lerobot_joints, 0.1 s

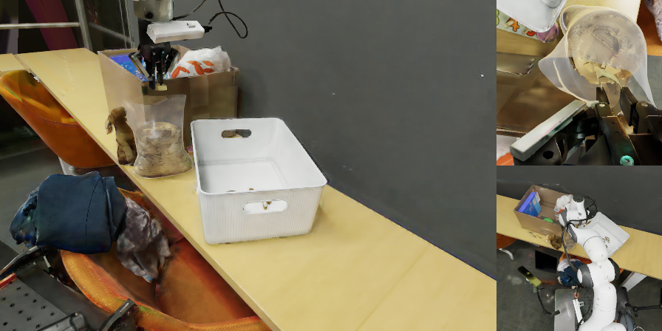R joints 0 42 18 -66 -4 114 -62, 751 184 281, 5 16 -99, -97 25 -1, 20. Camera 172 -446 549, 73 42 -54, 52 -85 5
{"j1.pos": -0.1, "j2.pos": 42.4, "j3.pos": 17.8, "j4.pos": -66.4, "j5.pos": -3.9, "j6.pos": 113.6, "j7.pos": -62.2, "grip.pos": 22}

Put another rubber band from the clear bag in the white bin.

{"j1.pos": -3.3, "j2.pos": 40.2, "j3.pos": 17.0, "j4.pos": -68.0, "j5.pos": -3.0, "j6.pos": 114.8, "j7.pos": -60.5, "grip.pos": 0}
